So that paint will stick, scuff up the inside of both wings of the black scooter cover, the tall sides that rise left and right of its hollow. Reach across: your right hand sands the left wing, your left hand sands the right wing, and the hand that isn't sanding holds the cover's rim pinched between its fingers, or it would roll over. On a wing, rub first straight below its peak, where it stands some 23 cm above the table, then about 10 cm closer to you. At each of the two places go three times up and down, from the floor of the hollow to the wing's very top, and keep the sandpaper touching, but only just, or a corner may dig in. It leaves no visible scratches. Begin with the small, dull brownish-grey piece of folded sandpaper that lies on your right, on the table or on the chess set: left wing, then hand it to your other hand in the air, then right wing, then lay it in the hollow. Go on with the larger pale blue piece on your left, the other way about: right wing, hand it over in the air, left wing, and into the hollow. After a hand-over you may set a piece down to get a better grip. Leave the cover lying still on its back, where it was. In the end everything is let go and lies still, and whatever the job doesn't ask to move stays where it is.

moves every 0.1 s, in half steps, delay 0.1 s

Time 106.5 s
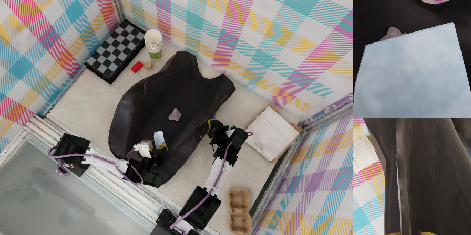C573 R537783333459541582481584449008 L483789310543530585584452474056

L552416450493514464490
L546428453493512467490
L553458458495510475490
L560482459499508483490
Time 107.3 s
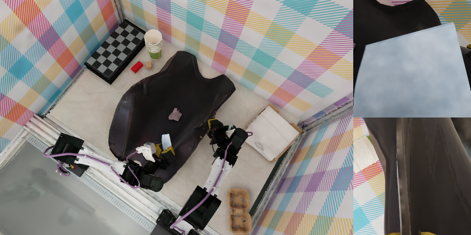C573 R537783333459541582481584449008 L491778303553525581573439471056

L455590528510492536490
L451604531507490530490
L453620532506488526490
L461626525504488523490
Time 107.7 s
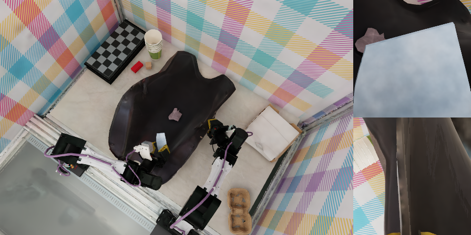C573 R537783333459541582481584449008 L484788307546529584582451471055

L459610529503488519490
L452596533503490516490
L459562529504490517490
L477534522504492517490
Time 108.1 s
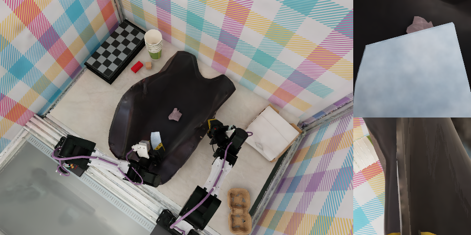C573 R537783333459541582481584449008 L476801312538531587588459476056

L513498497499498498490
L540474476494506481490
L559450461495510478490
L566430454496512480490
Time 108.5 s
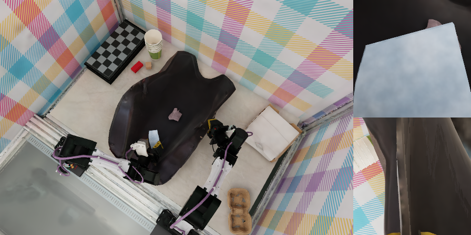C573 R537783333459541582481584449008 L475801314536531588589460477055

L568402450496514480490
L559386452496516480490
L552388456495516473490
L551398454494516468490
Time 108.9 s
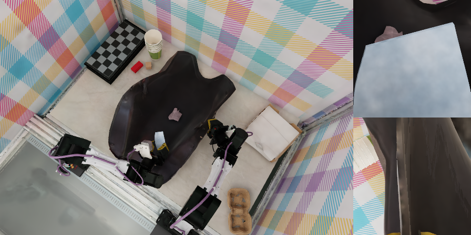C573 R537783333459541582481584449008 L483789309544529585583451474055

L548414454496512467490
L546420456497508466490
L550450460499506474490
L557476465502504480490
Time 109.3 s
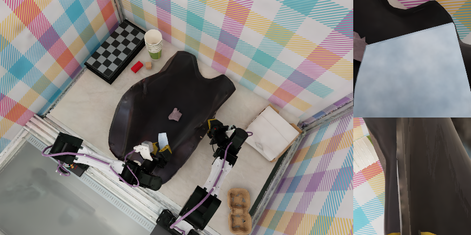C573 R537783333459541582481584449008 L488779305551525582576441471055

L531520484502502499490
L506562500503502516490
L480578514507498530490
L464582523510496539490
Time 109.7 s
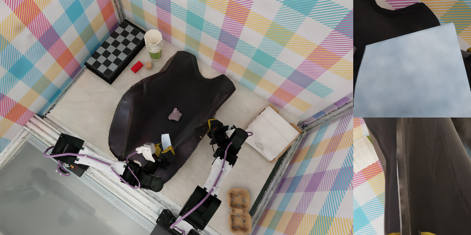C573 R537783333459541582481584449008 L490779304552524582575440470055

L458594525507494536490
L452606530505492530490
L455624528502492527490
L464628523502492524490
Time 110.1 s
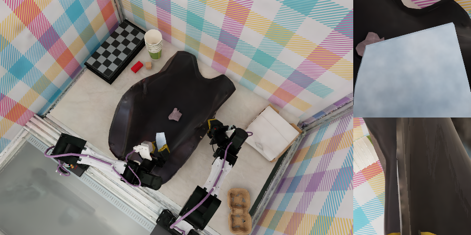C573 R537783333459541582481584449008 L482789309545528585583452472055

L463616524501490520490
L456600529499490517490
L462564527499490517490
L475536524500490518490
